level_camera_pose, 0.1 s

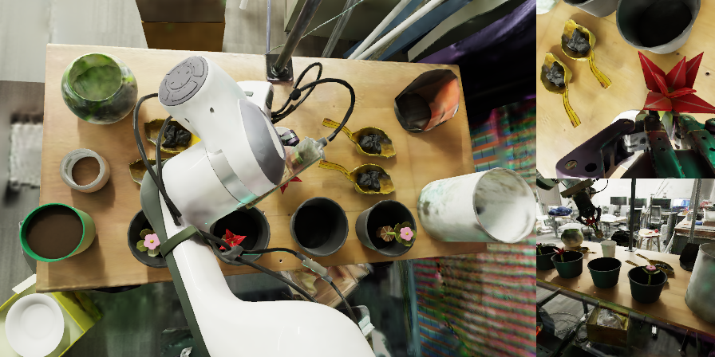R 161 640 133, 54 83 -11, -74 41 -54, 8. Camera 842, 20 97 16, 98 -21 0
R540660283554583489426541446008

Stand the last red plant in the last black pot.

R546659276560578485439533428000
